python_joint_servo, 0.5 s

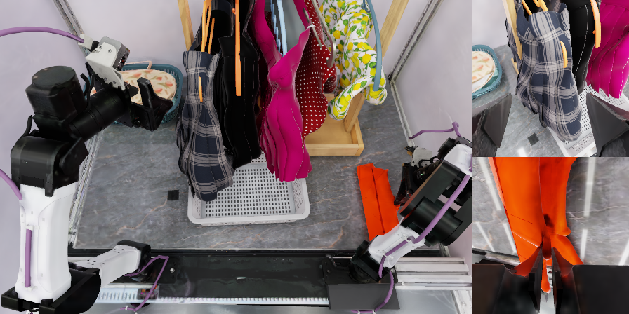R joints -43 94 63 -63 -16 -37, 191 -442 79, 15 26 -95, -7 -96 -27, 9. L joints -11 63 104 -56 18 1, 252 202 478, 84 -49 -26, -48 -87 8, 85. Camera -182 9 969, 51 3 -86, 1 -100 -3
right.servo_j([-0.758, 1.640, 1.091, -1.098, -0.282, -0.654])
right.gripper.move(0.009)
left.servo_j([-0.198, 1.105, 1.812, -0.972, 0.313, 0.011])
left.gripper.move(0.085)

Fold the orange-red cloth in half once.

right.servo_j([-0.762, 1.650, 1.032, -0.898, -0.158, -0.677])
right.gripper.move(0.000)
